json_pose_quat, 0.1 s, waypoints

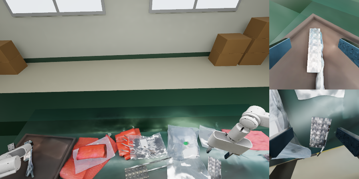R 367 -466 102, 1 0 -100, -34 -94 0, 86. L 415 711 84, 61 38 -70, 53 -85 0, 94. Base. Camera 58 2 879, 75 1 -66, 0 -100 -1
{"right": {"position": [0.367, -0.466, 0.102], "rotation": [0.000, 0.985, -0.172, 0.006], "gripper": 0.086}, "left": {"position": [0.415, 0.711, 0.084], "rotation": [0.108, -0.885, -0.255, -0.374], "gripper": 0.094}, "base": [0.000, 0.000, 0.000]}

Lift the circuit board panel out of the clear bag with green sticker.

{"right": {"position": [0.360, -0.476, 0.099], "rotation": [0.001, 0.980, -0.196, 0.004], "gripper": 0.085}, "left": {"position": [0.415, 0.712, 0.085], "rotation": [0.108, -0.885, -0.255, -0.375]}, "base": [0.000, 0.000, -0.001]}
